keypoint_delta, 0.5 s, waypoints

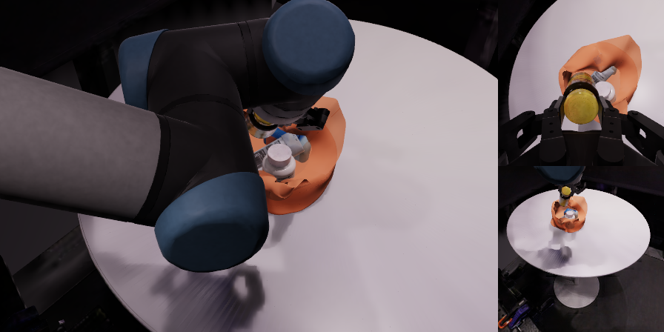R 26 485 534, -8 80 60, 91 30 -27, 38. Camera 727, 0 75 67, 100 0 0

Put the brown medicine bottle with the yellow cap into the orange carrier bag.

R480598585537520481468496502
